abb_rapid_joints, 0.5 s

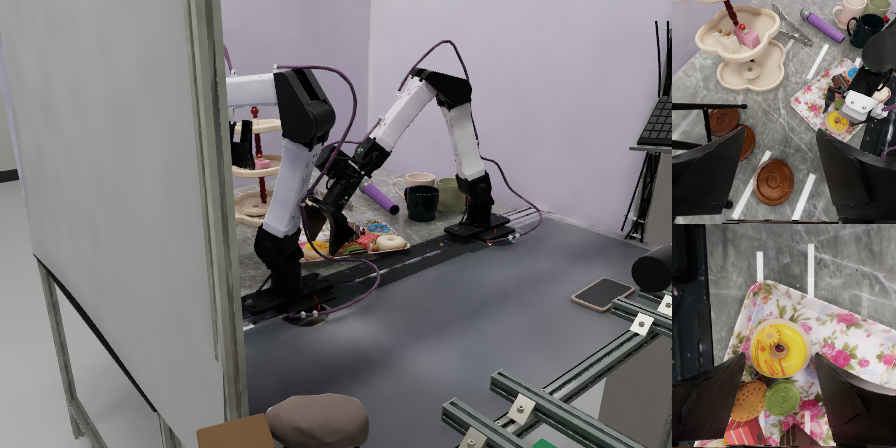R joints 65 109 59 1 -18 -17, 144 113 35, -2 70 -71, 100 0 -2, 87. L joints 26 72 65 -76 70 83, 250 270 247, 45 -83 -34, -88 -47 0, 85. Camera -881 879 583, 73 -58 -36, -62 -78 0
T_ROB_R: MoveAbsJ [65.4,109.1,58.6,0.9,-18.1,-16.8], vmax, fine, tool0;
T_ROB_R: g_MoveTo 86.7;
T_ROB_L: MoveAbsJ [25.8,72.4,64.7,-76.2,69.9,83.0], vmax, fine, tool0;
T_ROB_L: g_MoveTo 84.9;

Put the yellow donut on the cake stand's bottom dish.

T_ROB_R: MoveAbsJ [66.2,111.5,59.1,4.5,-17.7,-15.3], vmax, fine, tool0;
T_ROB_R: g_MoveTo 86.5;
T_ROB_L: g_MoveTo 85.9;
